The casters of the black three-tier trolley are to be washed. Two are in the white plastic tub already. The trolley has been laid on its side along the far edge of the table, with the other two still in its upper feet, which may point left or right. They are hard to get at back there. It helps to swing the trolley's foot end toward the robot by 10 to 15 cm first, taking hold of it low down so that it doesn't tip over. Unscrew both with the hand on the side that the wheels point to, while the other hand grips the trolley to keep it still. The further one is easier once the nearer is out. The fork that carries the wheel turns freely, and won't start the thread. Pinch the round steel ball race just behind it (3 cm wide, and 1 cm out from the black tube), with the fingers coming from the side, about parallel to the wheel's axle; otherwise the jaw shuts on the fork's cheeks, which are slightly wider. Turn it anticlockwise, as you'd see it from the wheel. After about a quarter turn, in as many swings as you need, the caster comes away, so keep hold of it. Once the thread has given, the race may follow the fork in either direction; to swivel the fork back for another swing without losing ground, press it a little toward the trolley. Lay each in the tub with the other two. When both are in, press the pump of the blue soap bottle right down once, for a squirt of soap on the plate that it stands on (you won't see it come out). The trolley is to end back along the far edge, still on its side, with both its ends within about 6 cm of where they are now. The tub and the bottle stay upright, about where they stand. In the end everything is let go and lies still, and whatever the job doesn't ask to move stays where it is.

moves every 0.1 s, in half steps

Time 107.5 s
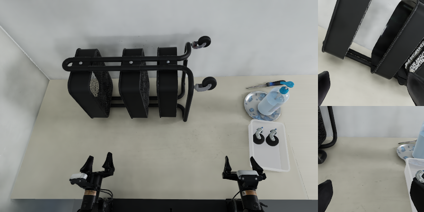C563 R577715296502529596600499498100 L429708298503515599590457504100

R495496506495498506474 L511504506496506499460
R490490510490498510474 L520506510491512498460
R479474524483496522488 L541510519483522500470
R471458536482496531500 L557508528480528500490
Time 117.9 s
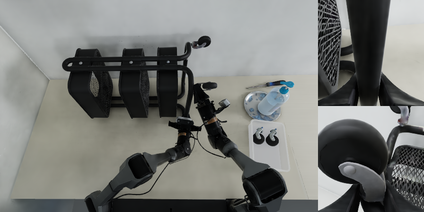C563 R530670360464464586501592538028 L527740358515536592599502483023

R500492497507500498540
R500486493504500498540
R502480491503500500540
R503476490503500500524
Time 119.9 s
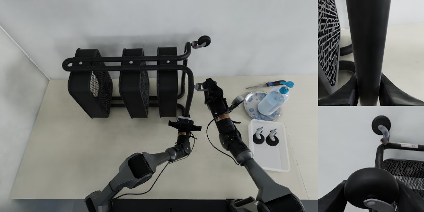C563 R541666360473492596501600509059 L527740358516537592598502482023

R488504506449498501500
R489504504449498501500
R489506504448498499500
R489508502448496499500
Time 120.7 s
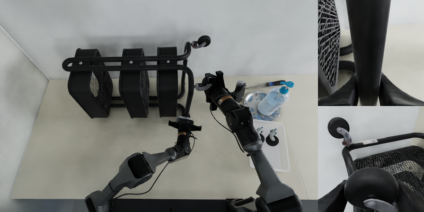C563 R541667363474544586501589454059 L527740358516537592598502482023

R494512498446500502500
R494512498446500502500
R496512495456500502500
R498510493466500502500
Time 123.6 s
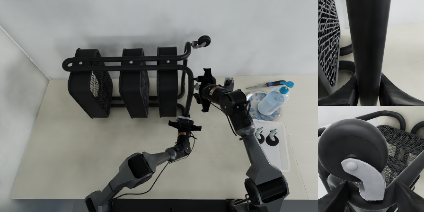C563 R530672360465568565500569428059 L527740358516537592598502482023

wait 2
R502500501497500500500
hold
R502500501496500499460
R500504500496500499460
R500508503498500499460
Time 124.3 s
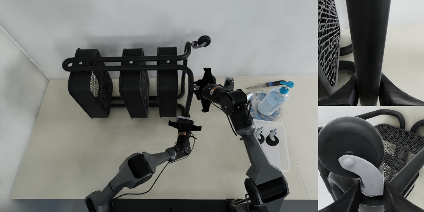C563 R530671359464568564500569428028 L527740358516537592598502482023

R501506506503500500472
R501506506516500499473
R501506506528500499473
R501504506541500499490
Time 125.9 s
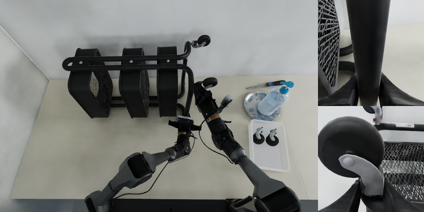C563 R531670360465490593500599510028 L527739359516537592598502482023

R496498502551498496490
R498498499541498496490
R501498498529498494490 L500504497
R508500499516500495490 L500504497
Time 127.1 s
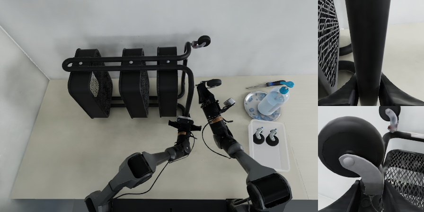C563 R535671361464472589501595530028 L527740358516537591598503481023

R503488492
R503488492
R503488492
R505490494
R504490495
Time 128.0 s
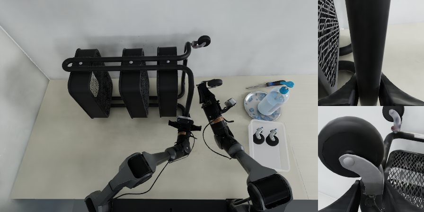C563 R535670360464470588501595532028 L527740358516537591598503481022

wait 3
R513502492492502501490
R525504486486506502490
R550516477472512504490
R569528472464516505490
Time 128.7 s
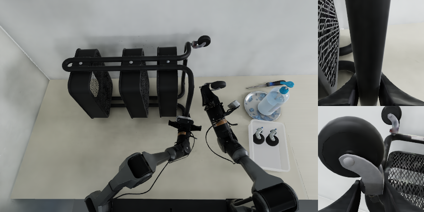C563 R540669356467476591501597526028 L527740358516537591598503481022

R561530479465514506490
R563536480467516507490
R566540475466518509490
R565538477468518509490
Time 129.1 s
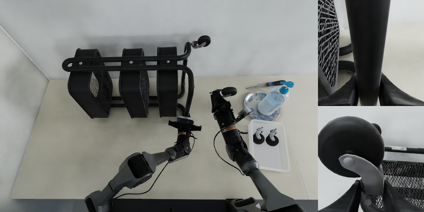C563 R550673351476490597499600510028 L527740358516537591598503481022

R568542473468518509490 L498498496
R570546473467520510490 L497500490
R566546475470518510490 L494500488501502498490
R568550473470520513490 L491500476501504498490
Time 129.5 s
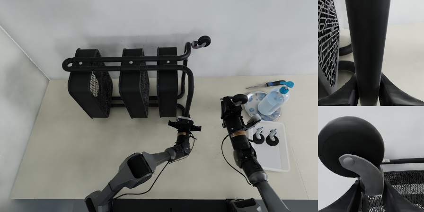C563 R561678347486504599495600495028 L527740358517537591598503481022

R570552473470522513490 L488500469500506500490
R563548473472520511490 L488500469
R565550474470522513490 L488500466500506500490
R567554471469524514490 L486498462500508500490
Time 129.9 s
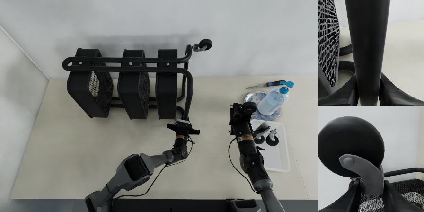C563 R572684342497517599488598483028 L525740353521537591597503477022

R559550475473522512490 L487498465501506498490
R560552473473522512490 L487498465501506498490
R564554471472524514490 L488498463501506498490
R552546474474520511490 L487498468
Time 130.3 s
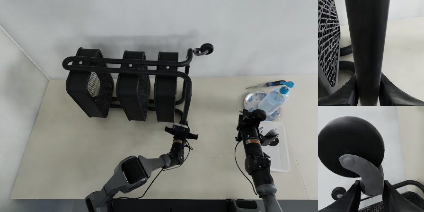C563 R583691337509530595478594473028 L523740348524536590596503473022

R552550474472522514490 L487498465500506500490
R556554472471524516490 L487496460498508499490
R545544477476520515490 L488496466498506499490
R545544477475522516490 L488496466501506498490
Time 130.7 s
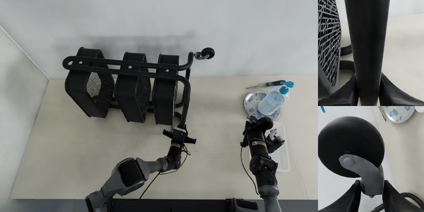C563 R592698333517543589467587464028 L521740343527537589595503470023

R554548475471526518490 L489496462501508498490
R542536481478520513490 L491496468501506498490
R544542481475522516490 L494496478
R553550480471526518490 L498494483
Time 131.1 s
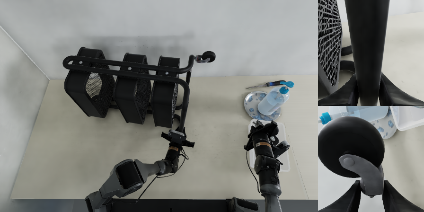C563 R599703329524554581455580460028 L520740339529537588595503468023

R561560476466530525490 L498494486
R562564471465532526490 L498494489
R559564472466530529490 L502496497
R553562473466530532490 L506494505
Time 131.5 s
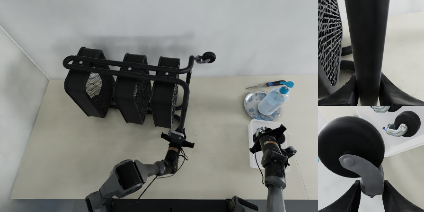C563 R609711325529567568441569457028 L520740339529537588595503468023

R549560475467530533490 L509494512
R548560473467528533490 L512494521
R545560474468530536490 L510494520
R542560474469530537490 L510496517
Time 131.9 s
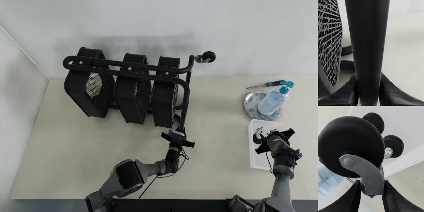C563 R619720320527583549423549459028 L520740339529537589595503468023

R539560475470528540490 L509496514
R536558475470528540490 L508494513
R531556476471526541490 L508494513
R524552478475524539490 L508496513
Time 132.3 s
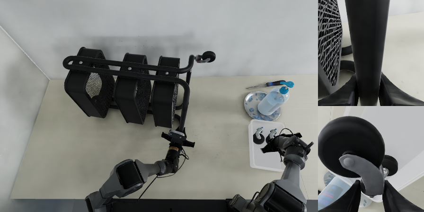C563 R626728317517593533410529466028 L520740339529537589595503468022

R514542481480520533490 L508496513
R508538483483516530490 L506494515
R505534486484514528490 L506494515
R502532487485512526490 L508494513
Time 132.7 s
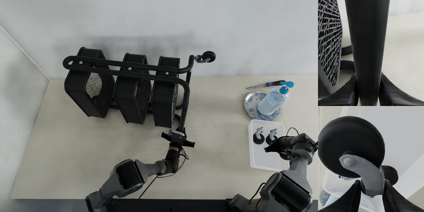C563 R630732315509596525405516472028 L520740339529537589595503468022

R500528487486512525490 L508496513
R497524488488510523490 L508494513
R498524489489510522490 L508494513
R498524489489510522490 L508496513
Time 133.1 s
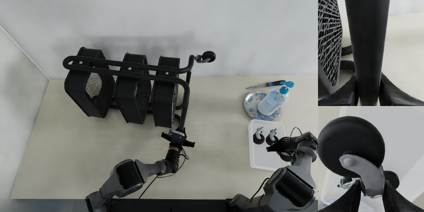C563 R632735314503598521403508476028 L520740339529537589595503468022

R496524489488510523490 L508496513
R493518490488508519490 L508494513
R489514492492506514490 L508494513
R488510493494504511490 L508496513
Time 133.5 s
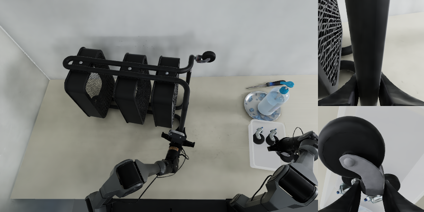C563 R632736314499598519402503479028 L520740339529537589595503468022

R489510494494502511490 L508496513
R489510494494502511490 L508494513
R488510493494502511490 L508494513
R489508494496502509490 L506494515
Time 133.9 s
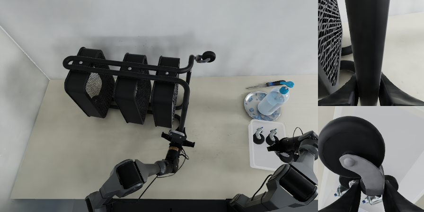C563 R631737314496599517402500479028 L520740339529537589595503468022

R494504495498502506490 L506496515
L508496513
L508494513
L508496513
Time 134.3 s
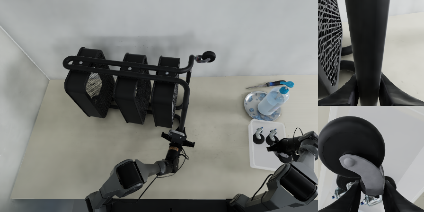C563 R631738313494599516402498480028 L520740339529537589595503468022

L508494513
R496516505 L506496512
R494532508500502500490 L505496506
R492552511 L503498500
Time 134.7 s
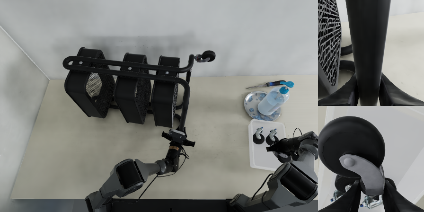C563 R631740313494599516402497481028 L521740340529537588595502468022

R490562513 L500500497
R492554511501502498490 L500500497
R494546508 L498500496500500500490
R496540505 L496500495
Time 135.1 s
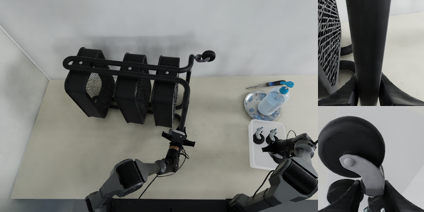C563 R630748314494599516402496483028 L521740340529537588595502468022

R495538504 L495500496
R496528502 L495500496
R496524502 L495500496
R496522502 L495500496
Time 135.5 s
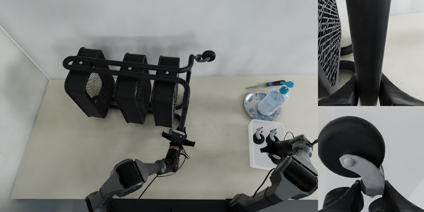C563 R630752314494598516401496484028 L521740340529537588595502468022

R494524501 L495500496
R494524501 L495500496
R494522501 L495500496
R494518501 L495500496
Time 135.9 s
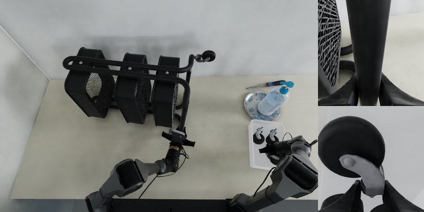C563 R630755314494598516401497484028 L521740340529537588595502468022

R494514501 L497500498
R494510501500496497514 L497500498
R494510501500496497512
R493510500498496499509
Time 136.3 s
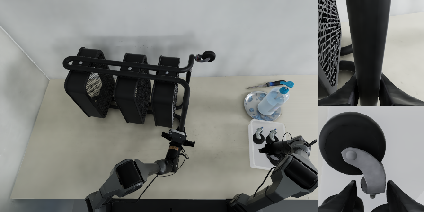C563 R630755315494598517401497483039 L520740340529537588595502468022

R494510498
R492510497
R494508498
R497504498
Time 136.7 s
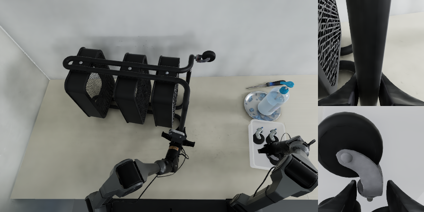C563 R629756315494599516402497483039 L520740340530537588595502467022

hold
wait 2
R500480500
R500460500
R502426501502500497500
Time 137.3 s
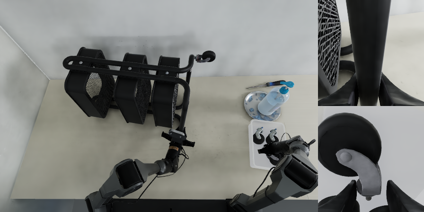C563 R629755314494599516402497482039 L520740340529537588595502467022

R503394502504500495500
R500392503509496484500
R496400502516490475500
R488414503521484468500
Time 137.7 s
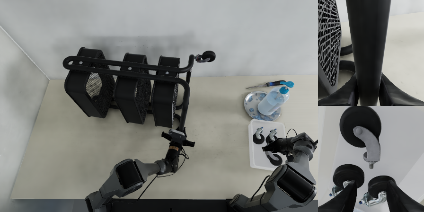C563 R628739315502598522403507478039 L520740340529537588595502467022

R479422502522482464500
R475426506525478461500
R471426508527476460500
R464428511527474460500
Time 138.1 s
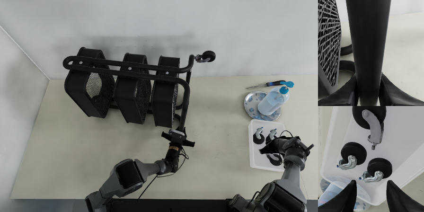C563 R623728316517592535409528469039 L520740340529537588595502467022

R460428513528474463500
R456428515528472463535
R455428516529472464535
R451428518531470466520
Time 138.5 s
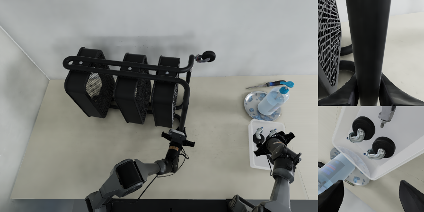C563 R615718318526581552422549461072 L520740340529537588595502467022

R448430519530470467500
R444430521531468468500
R440430523530468470500
R437428527532466471500
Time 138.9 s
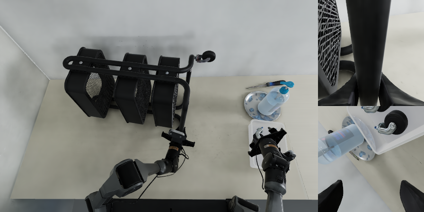C563 R604709321526568568439566457073 L520740340529537588595502467022

R436428529530466473500
R430428533532464474500
R426426535531464476500
R428430536530466477500
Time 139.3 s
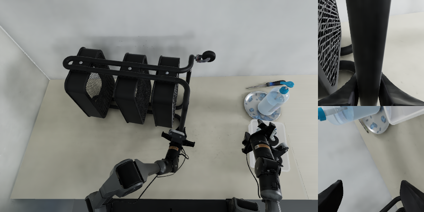C563 R592700327518554582457579457073 L520740340529537588595502467022

R431432538529468482500
R443440532525474486500
R443440535524476488500
R440436543522474487500
